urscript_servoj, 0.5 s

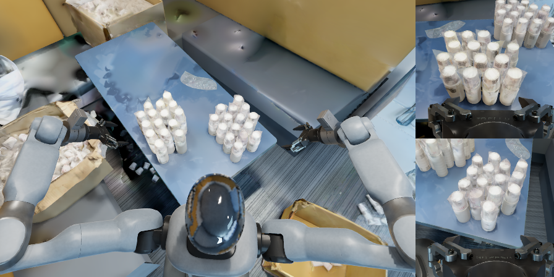R joints -54 -42 20 106 87 -20 -54, 420 -292 258, 31 48 -82, 84 -54 0, 103. L joints 32 37 4 -102 -79 18 63, 381 397 258, 42 -50 -76, -77 -64 0, 102. Camera -92 12 1170, 47 3 -88, 8 -100 1
servoj([-0.9365, -0.7313, 0.3412, 1.8560, 1.5160, -0.3534, -0.9452]) # right
rq_move(2) # right
servoj([0.5585, 0.6387, 0.0620, -1.7836, -1.3712, 0.3154, 1.0974]) # left
rq_move(2) # left

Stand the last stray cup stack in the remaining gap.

servoj([-0.9045, -0.7354, 0.3157, 1.8629, 1.5079, -0.3554, -0.9601]) # right
rq_move(0) # right
servoj([0.4922, 0.6903, 0.1418, -1.7991, -1.3628, 0.2816, 1.1320]) # left
rq_move(0) # left
